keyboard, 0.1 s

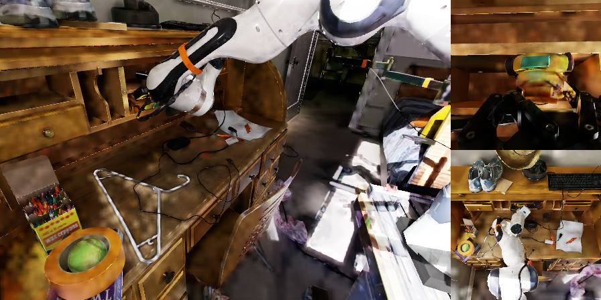R -274 235 790, -72 48 51, -58 0 -81, 60. Camera 445, 3 48 88, 100 -7 0

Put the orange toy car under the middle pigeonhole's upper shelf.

> z14
